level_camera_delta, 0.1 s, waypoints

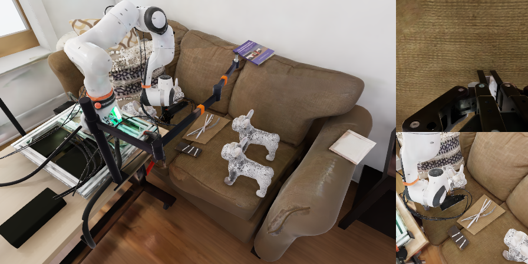R -193 1073 1140, -3 100 -4, -66 -5 -75, 11. Camera 1138, 0 71 70, 100 0 0

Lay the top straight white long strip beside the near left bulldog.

R508518502502502498489
